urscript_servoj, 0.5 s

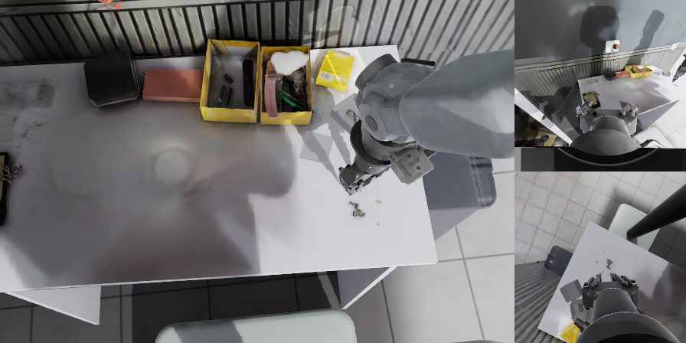R joints 74 76 -141 108 -34 33 0, 411 -198 33, 0 0 -100, -49 87 -1, 30. L joints 133 -48 -112 -122 -52 35 49, 297 449 200, 75 -32 -58, -38 -93 2, 89. Camera 112 4 915, 36 -3 -93, -9 -100 0
servoj([1.3001, 1.3306, -2.4568, 1.8890, -0.5977, 0.5810, -0.0049]) # right
rq_move(170) # right
servoj([2.3296, -0.8382, -1.9553, -2.1378, -0.9113, 0.6186, 0.8559]) # left
rq_move(0) # left

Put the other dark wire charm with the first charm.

servoj([1.3079, 1.3031, -2.4426, 1.9290, -0.5844, 0.5704, -0.0521]) # right
rq_move(168) # right
